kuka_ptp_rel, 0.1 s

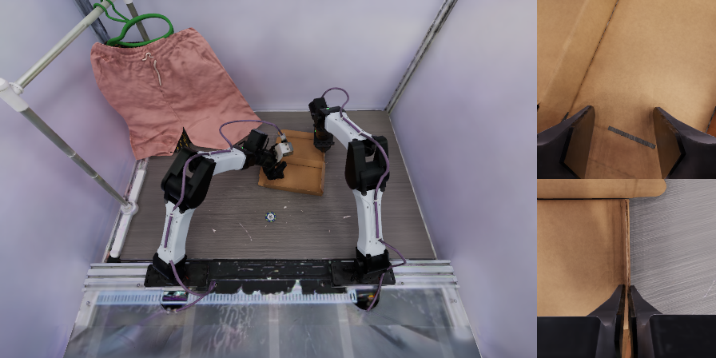R joints 13 136 113 -51 19 18, 493 -235 39, 34 -24 -91, -17 -97 19, 1. L joints -33 129 85 -4 35 30, 403 -51 21, 16 -78 -61, -98 -22 3, 55. Camera -116 -7 855, 49 1 -87, -1 -100 -1

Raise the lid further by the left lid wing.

R: PTP_REL {A1 0.38, A2 -2.79, A3 -4.74, A4 4.00, A5 1.13, A6 -0.19}
R: GRIP(0.0)
L: PTP_REL {A1 0.11, A2 0.05, A3 0.13, A4 -0.28, A5 0.26, A6 0.36}
L: GRIP(54.8)
